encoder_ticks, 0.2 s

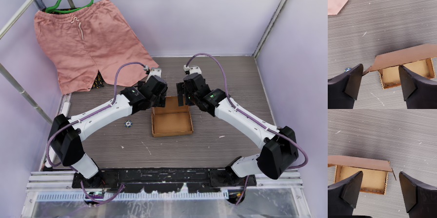R joints 36 80 65 -30 18 18, 322 -117 187, 72 16 -67, 19 -98 -2, 69. L joints -48 93 78 -35 -28 -29, 321 41 183, 72 -12 -69, -16 -99 0, 69. Camera -170 -9 944, 50 0 -87, -1 -100 -1
2460,2953,2786,1704,2251,2258,69,1498,3109,2936,1645,1733,1716,69

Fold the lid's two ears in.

2472,2975,2802,1671,2327,2321,70,1494,3123,2954,1592,1666,1632,70
